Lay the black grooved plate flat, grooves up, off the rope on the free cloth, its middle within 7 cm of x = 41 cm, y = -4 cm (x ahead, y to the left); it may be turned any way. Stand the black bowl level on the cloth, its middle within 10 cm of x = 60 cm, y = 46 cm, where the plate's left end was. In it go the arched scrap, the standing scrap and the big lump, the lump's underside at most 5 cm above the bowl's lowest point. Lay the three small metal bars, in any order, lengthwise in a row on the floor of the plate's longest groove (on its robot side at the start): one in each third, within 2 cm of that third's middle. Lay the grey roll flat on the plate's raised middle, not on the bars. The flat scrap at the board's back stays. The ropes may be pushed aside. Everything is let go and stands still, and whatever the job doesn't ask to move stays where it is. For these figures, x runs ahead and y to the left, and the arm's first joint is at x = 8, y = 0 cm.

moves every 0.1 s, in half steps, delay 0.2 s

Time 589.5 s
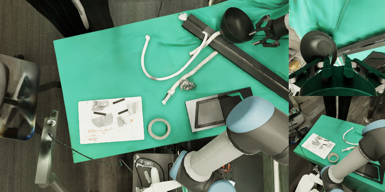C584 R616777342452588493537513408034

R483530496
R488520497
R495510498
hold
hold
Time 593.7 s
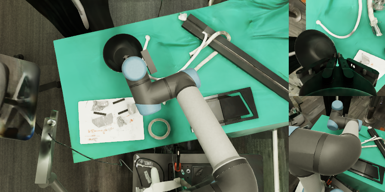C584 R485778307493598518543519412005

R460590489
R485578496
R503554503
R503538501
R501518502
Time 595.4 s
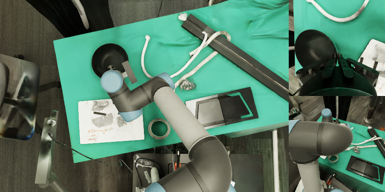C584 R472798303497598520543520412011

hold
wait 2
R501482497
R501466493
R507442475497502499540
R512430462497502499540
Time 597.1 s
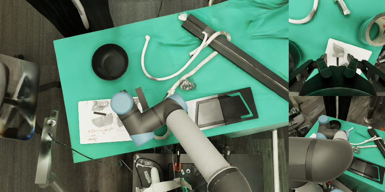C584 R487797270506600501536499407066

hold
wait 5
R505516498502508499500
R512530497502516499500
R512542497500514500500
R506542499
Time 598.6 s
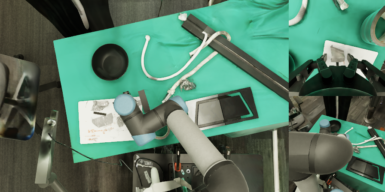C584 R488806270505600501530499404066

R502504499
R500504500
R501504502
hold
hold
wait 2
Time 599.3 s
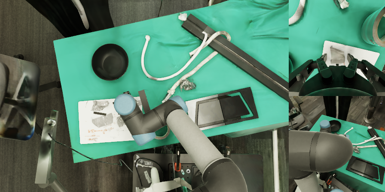C584 R488807270506600501530499405066

R500500500502500499460
R500500500502500499460
R500500500500500500460
R500500500500500500460
R499500498500500500460
R499500498500500500460
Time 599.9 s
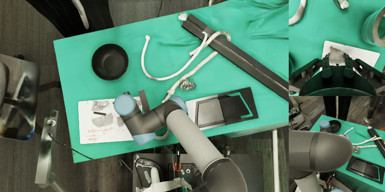C584 R488807270506600501530499405042

R501500497500500500460
hold
hold
hold
hold
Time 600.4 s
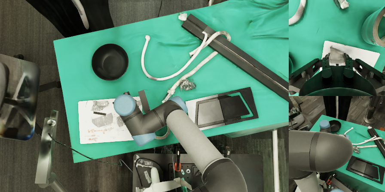C584 R488807270506600501530500405042

R500482500
R497466499
R492434508
R485414515
R461412556500496500490
R440428592500492500490
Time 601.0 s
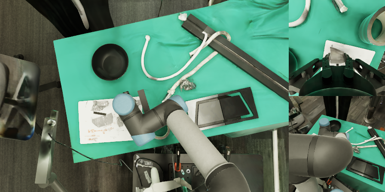C584 R488800270506600501530499405042

R424450621500488500490
R425464622500488500490
R424480625500488500490
R424488625500490500490
R426506624500490500490
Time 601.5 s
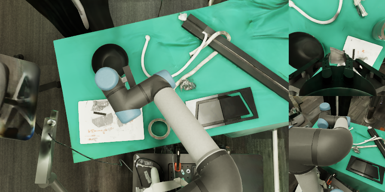C584 R474787292506600501536499407042

R428522621498488501490
R455570583498492501490
R480608548
R501610513
R503584507
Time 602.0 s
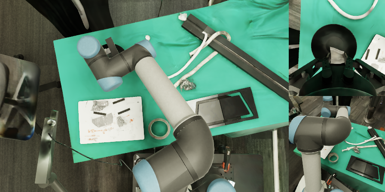C584 R459793317506600501543498410042

R504542500
R503520501
hold
hold
hold
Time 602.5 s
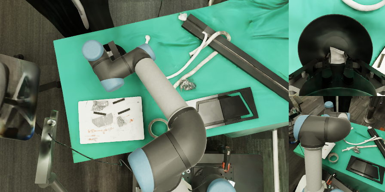C584 R459807318505600501543498410042

hold
R500500500500500500514
R500500500500500500513
R500500500500500500513
R500500500500500500508
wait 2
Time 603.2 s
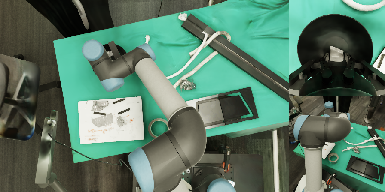C584 R460807318506600501543498410055

R497470499
R497440499
R498400486502506499471
R499382472503510501471
R510406437504538500473
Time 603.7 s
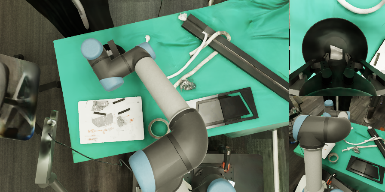C584 R460801318506600500542498410054

R519444413505562502489
R530482389505582502500
R530488384507580501500
R532498379507580501500
R530500380507580501500
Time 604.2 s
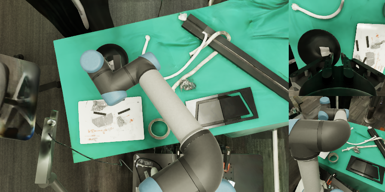C584 R463788304506600500511500401026

R532508379505580502500
R532510379505580502500
R531512382505578502500
R531512386507576501500
R525508408505562502500
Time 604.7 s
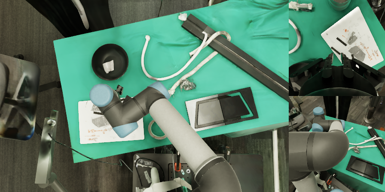C584 R472791273506600500444504417026

R519506428504548500500
R508500464503524501500
R502496484503510501500
R498494501
R498494501
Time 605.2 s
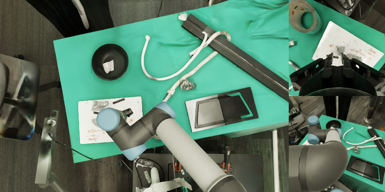C584 R477794256507600501417506445026

R498494501
R499494498
R500496500
hold
hold
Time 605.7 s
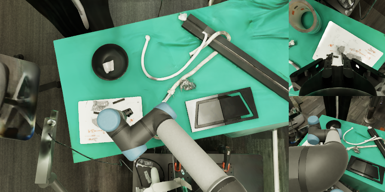C584 R477793256506600501416506445026

hold
R495518498500506500500
R492538497500512500500
R494552496500512500500
R499550498
R502546499
R504544498
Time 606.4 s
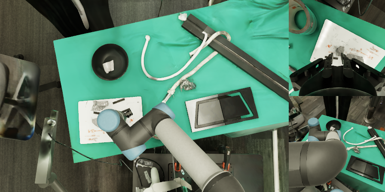C584 R476799256506600502413506450026

R504530498
R503516497
R502506499
R502504499
R502504499
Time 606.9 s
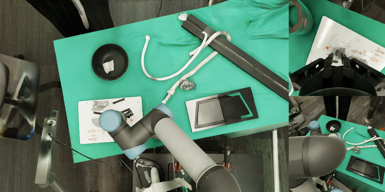C584 R476805256506600501413506450026

R502504499
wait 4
R500500500500500500474
R500500500500500500474
R500500500500500500475
R500500500500500500491
R500500500500500500493
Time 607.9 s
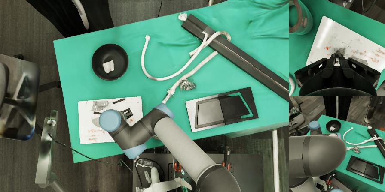C584 R476805256506600501413506450008

R499500498500500500494
R500500500500500500494
hold
R499484498
R497466499
R493446525500496500494
R488438553500492500494
R484434594500486500494
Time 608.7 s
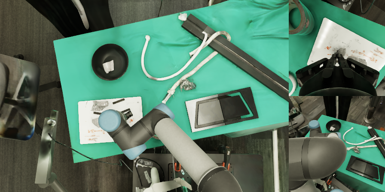C584 R476802256506600501414506450006

R483434616500484500494
R482440634500482500494
R482444634500482500494
R483458636500482500494
R485468640500480500494
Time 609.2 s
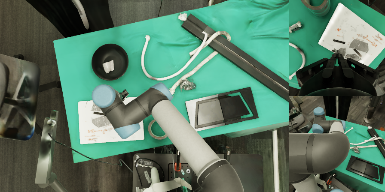C584 R473790275506600501419505442006

R484484642500480500495
R484490644498480501495
R487512639498480501495
R489526636498480501495
R496572591500486500495
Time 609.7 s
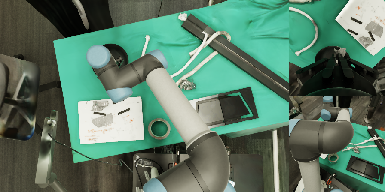C584 R469784307506600501429505430006

R501602552
R506604513
R503578507
R503540501
R503516501
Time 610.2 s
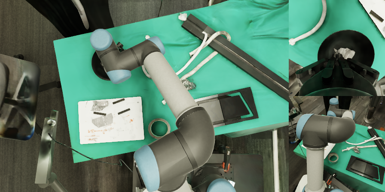C584 R468801325505600501436504424006

hold
hold
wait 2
R501500502500500500519
R501498502500500500519
R500498500500500500519
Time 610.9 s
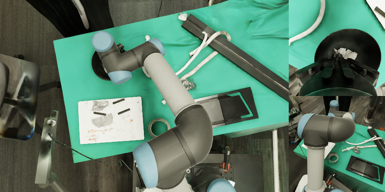C584 R468804325505600501436504424006

R500498500500500500507
hold
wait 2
R498484501
R498468501
R495434498
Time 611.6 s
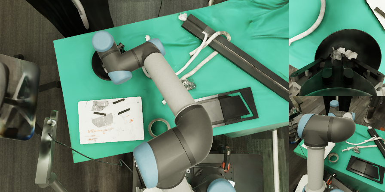C584 R469804325506600501436504424024

R493408494
R496410460500478500493
R500430430499454498493
R504466394497430499493
R505484382496424500500
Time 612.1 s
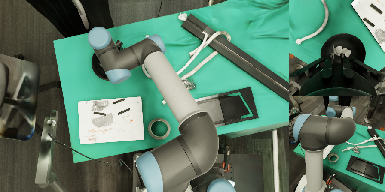C584 R468790322506600501441504419021

R506506375496420500500
R506512379496420500500
R509538380496424500500
R512556377496428500500
R509560400497442499500
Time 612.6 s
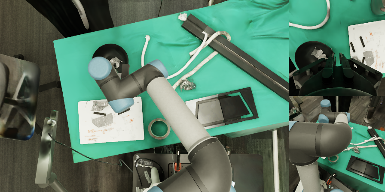C584 R470789295506600501498501400017

R507550425498454501500
R502528464500476500500
R502512484500490500500
hold
hold
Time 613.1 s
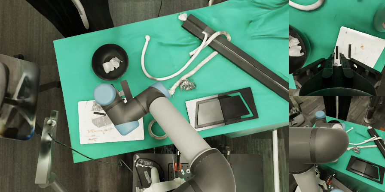C584 R472800278506600501534499406017

hold
R497514499
R497530497
R497538497
R499536498
R501530497
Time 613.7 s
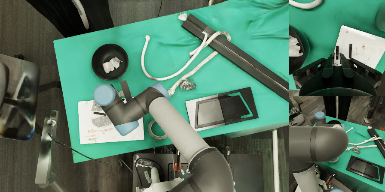C584 R471802278506600501534499406017

R503530497
R503520497
R502512499
R502506499
R502506499
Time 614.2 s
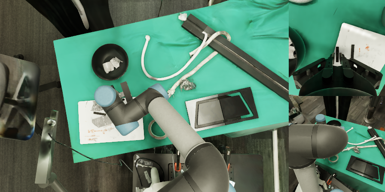C584 R471807278506600502534500406017

R501506497
R501506497
R502504499
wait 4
R500500500500500500483
R500500500500500500483
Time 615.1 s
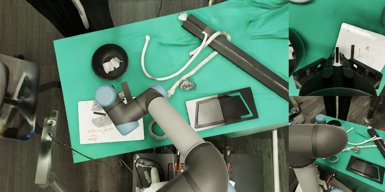C584 R472808278506600501534499406017

R500500500500500500484
R500500500500500500491
R500500500500500500491
R500500500500500500491
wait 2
R499484498
R497466499
R526452495
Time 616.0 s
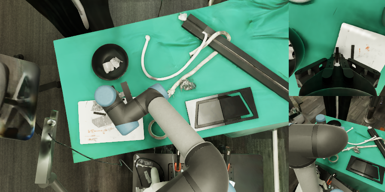C584 R472808278506600501534499406010

R556448493501502502491
R602454488
R624458485501504502491
R643464483
R643464483501504502491
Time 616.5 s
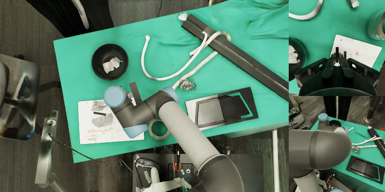C584 R484799276506600501533499406010

R643466483500504500491
R642468481500506500491
R642472481
R645476482503504501491
R645480482
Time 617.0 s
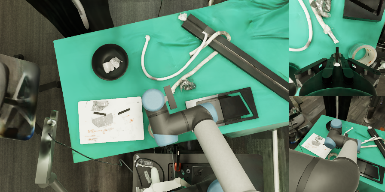C584 R516793271506600500530498405010

R645482482501504502491
R644484481
R644484481500504500491
R646486480502504499491
R647490482
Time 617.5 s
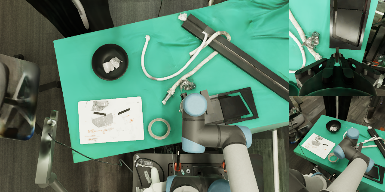C584 R549789267505600500527498404010

R647494482500504500491
R646498480
R646500480500504500491
R646502480502504499491
R641506482502506499491
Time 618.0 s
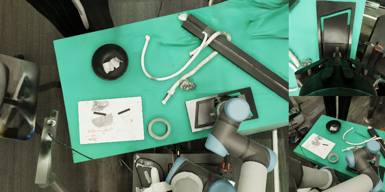C584 R583788263505600500524498403010

R636510482
R593526488
R554538494
R515530500
R509510500
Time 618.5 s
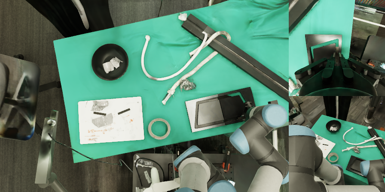C584 R611791259505600500522499402010

hold
hold
R501496502
R501496502
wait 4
R501508502
R501514502
R501514502
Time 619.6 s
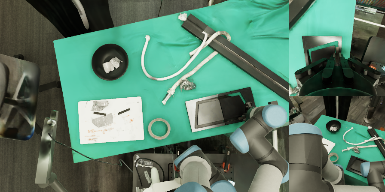C584 R612794259505600500522499402010

R500508500
R497504499
hold
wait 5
R500500500498500501514
R500500500498500501507
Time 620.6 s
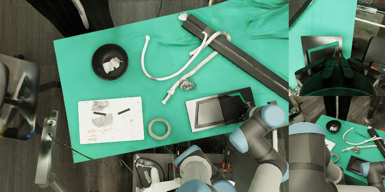C584 R612796259505600500522499402010

R500500500500500500507
hold
hold
hold
hold
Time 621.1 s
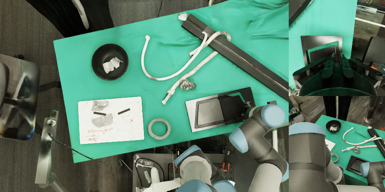C584 R612796259505600500522499402017

R500486500
R500472500
R470460517500512500540
R441456535502522499540
R401460558503540501540
R384464570504550500535
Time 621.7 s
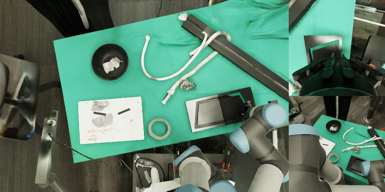C584 R609791261505600500518499402024

R369476579504554500523
R367486580504550498510
R367498580504548498500
R367504580504548498500
R371514578504550498500
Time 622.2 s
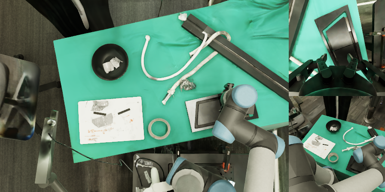C584 R582785277505600501481502402066

R372522578503552501500
R399522564503544501500
R419518550502534499500
R461510526502516499500
R481506512500506500500
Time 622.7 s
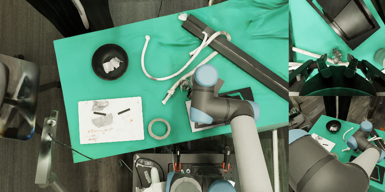C584 R555789293505600501446504416066

hold
hold
hold
hold
R504522500500490500500
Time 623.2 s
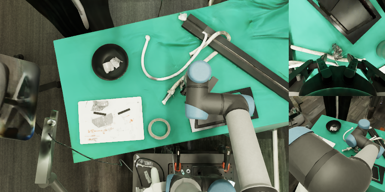C584 R551790295506600501442504419066

R507542501500480500500
R507560501500482500500
R504562500500492500500
R504560498
R505558498
R504536498
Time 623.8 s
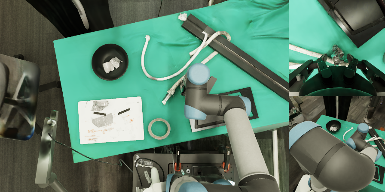C584 R552798296506600502450504414066

R501518497
hold
hold
R501500497498500501460
R501500497498500501460
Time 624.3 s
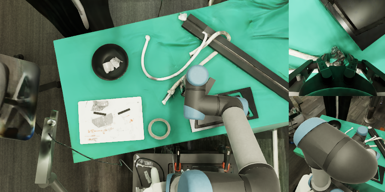C584 R553805296506600502450504414066

R499500498500500500460
R500500500500500500460
R500500500500500500460
R500498500500500500460
R500500500500500500460
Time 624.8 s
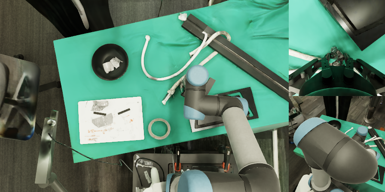C584 R552806296505600501450504414046

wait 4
R500482500
R498466501
R471450508502504499490
R444446516502506499490
R402450530502510499490
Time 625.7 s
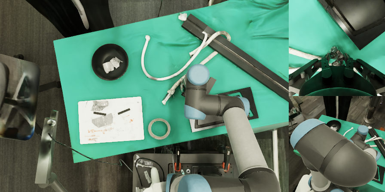C584 R552802295505600501449503414046

R379458538500510500490
R361466541500512500490
R361470541500512500490
R360472539502514499490
R361474541502514499490
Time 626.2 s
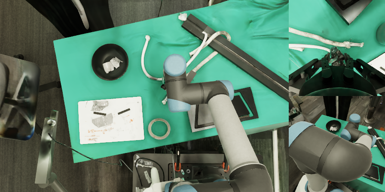C584 R528792302506600501443504418046

R360474539502514499490
R361476541500512500490
R360484539500512500490
R361490541500514500490
R358498540500514500490
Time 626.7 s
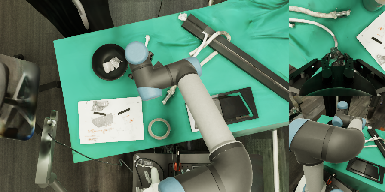C584 R496786312506600501435505424046

R358500540500514500490
R382536534500510500490
R405568528500510500490
R452586515
R481578506
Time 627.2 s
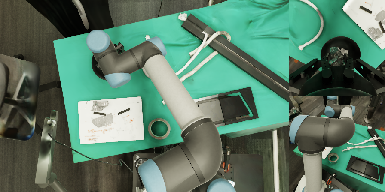C584 R467788320506600501428505431046

R502556499
R502540499
R502520499
R502512499
R500506500
